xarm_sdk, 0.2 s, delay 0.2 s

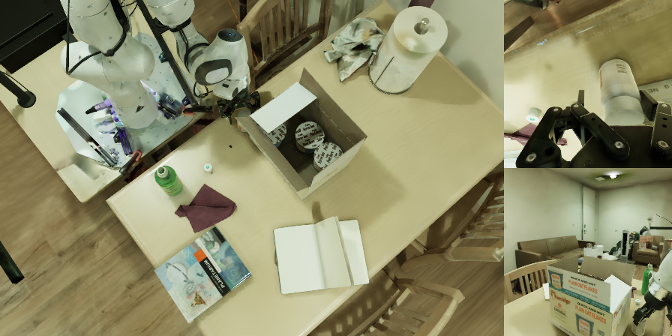R 275 249 60, 32 -17 -93, 40 92 -3, 73. Camera 737 -87 1401, -22 18 -96, 64 77 0
arm.set_servo_cartesian([275.1, 249.5, 60.3, -178.0, 21.1, 157.2])
arm.set_gripper_position(704)

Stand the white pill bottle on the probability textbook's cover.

arm.set_servo_cartesian([278.9, 260.0, 59.8, -179.7, 20.4, 155.2])
arm.set_gripper_position(189)
